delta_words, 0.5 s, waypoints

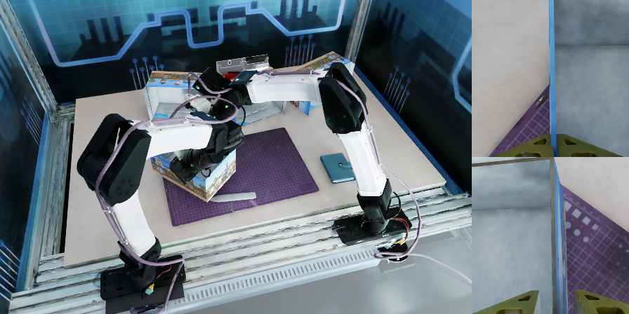R -105 738 775, -49 85 18, 55 14 82, 19. L -161 739 649, -56 74 38, 56 0 83, 2. Camera 856, 0 73 68, 100 1 0

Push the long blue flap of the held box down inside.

R up 43 away 2 tipaway 0 open 1 L right 2 away 2 tipaway 1 close 2
